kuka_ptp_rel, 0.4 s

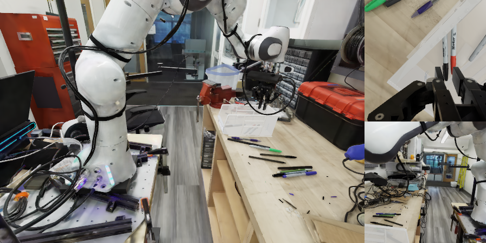R joints 28 34 -2 -90 0 126 -15, 631 312 149, 2 0 -100, -66 75 -1, 20. Camera 209 -485 469, 3 89 -45, 100 -2 2

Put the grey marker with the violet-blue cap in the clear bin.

PTP_REL {A1 -2.94, A2 -1.90, A3 -1.20, A4 0.40, A5 0.66, A6 -2.32, A7 -0.31}
GRIP(20.3)
